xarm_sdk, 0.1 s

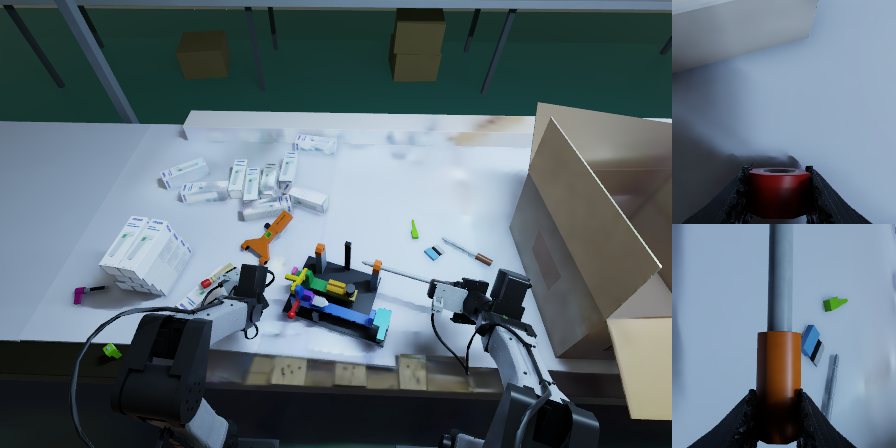R 360 -260 117, 73 30 -61, 68 -20 71, 20. L 347 267 18, 46 36 -81, 62 -78 1, 27. Camera -53 -8 872, 62 3 -78, 4 -100 -1
right.set_servo_cartesian([360.2, -259.8, 117.4, 130.8, -20.7, 95.5])
right.set_gripper_position(180)
left.set_servo_cartesian([347.0, 266.6, 17.6, 179.6, -35.9, 38.7])
left.set_gripper_position(248)

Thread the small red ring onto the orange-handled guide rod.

right.set_servo_cartesian([360.2, -259.6, 117.4, 130.7, -20.8, 95.6])
right.set_gripper_position(0)
left.set_servo_cartesian([347.6, 266.1, 34.1, 179.7, -36.0, 38.4])
left.set_gripper_position(0)
